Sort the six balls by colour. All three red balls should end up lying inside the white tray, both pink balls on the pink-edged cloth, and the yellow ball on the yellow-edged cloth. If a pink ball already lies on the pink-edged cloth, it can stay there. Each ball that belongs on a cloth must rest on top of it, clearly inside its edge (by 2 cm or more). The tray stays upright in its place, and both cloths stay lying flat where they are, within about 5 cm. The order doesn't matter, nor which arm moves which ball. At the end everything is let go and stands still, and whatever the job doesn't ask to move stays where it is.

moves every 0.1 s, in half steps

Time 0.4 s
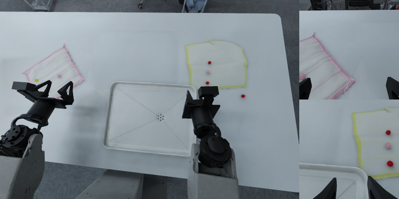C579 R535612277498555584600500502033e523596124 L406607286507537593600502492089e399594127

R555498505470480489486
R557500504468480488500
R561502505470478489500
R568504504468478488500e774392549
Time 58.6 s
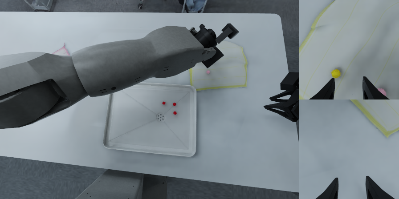C579 R596611265477595520567501574034e619506160 L557624320547582532557500418033e436556257

L498494475494500508490
L499486449489500515490
L506486433486502516494
L509492436487502514500
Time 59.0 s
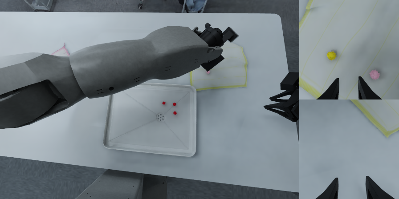C579 R596611265477595520567501574034e619506160 L554624315537588528558501419023e436556257

L510498448489502510500e512482508
L515510461494502504500e512476512
L513508486
L514500498502500501500
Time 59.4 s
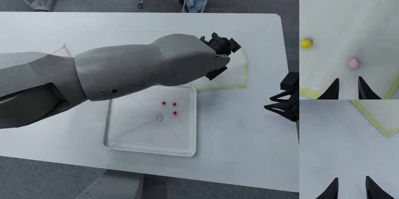C579 R596611265477595520567501574034e619506160 L556627305533592522557499418023e438554258

L510510491
L511508490
L510508491e510490502
L509512495e512488503
